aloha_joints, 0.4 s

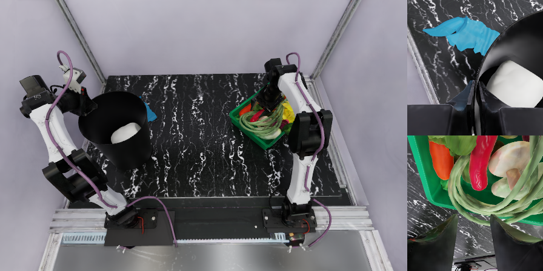R joints 7 120 112 -70 -4 51, 422 -213 132, 19 9 -98, -68 -71 -20, 43. L joints 35 90 92 -55 49 43, 362 431 270, 76 -38 -53, -43 -90 2, 6. Camera -183 8 936, 52 1 -86, 0 -100 -2
[0.619, 1.579, 1.609, -0.960, 0.847, 0.758, 0.07, 0.115, 2.094, 1.952, -1.228, -0.067, 0.894, 0.50]

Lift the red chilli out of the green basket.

[0.673, 1.530, 1.549, -1.062, 0.852, 0.798, 0.00, 0.095, 2.192, 2.099, -1.364, -0.076, 0.931, 0.50]
